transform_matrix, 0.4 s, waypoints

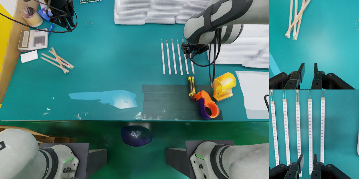R 519 -319 64, 1 -1 -100, -4 -100 1, 25. L 569 280 235, 1 0 -100, 93 -37 1, 24. Camera 67 -1 704, 37 -1 -93, -2 -100 0
right matrix: 0.999 -0.044 0.011 0.519 -0.044 -0.999 -0.010 -0.319 0.011 0.010 -1.000 0.064; gripper: 0.025
left matrix: 0.371 0.929 0.007 0.569 0.929 -0.371 -0.004 0.280 -0.001 0.008 -1.000 0.235; gripper: 0.024

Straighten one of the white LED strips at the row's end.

right matrix: 0.999 -0.036 0.008 0.556 -0.036 -0.999 -0.009 -0.322 0.008 0.008 -1.000 0.034; gripper: 0.024
left matrix: 0.371 0.929 0.008 0.569 0.929 -0.371 -0.004 0.280 -0.001 0.008 -1.000 0.235
